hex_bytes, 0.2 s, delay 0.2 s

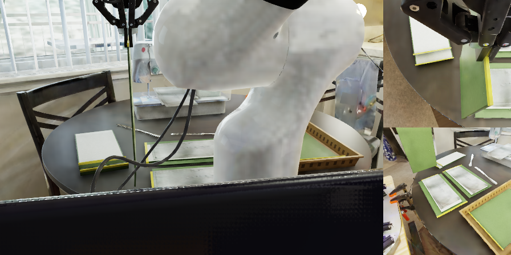R -128 79 730, 0 100 1, 99 0 15, 4. Camera 433, 0 34 94, 100 0 0

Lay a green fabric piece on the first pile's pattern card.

7FA8088BD7FD7F9800FFC
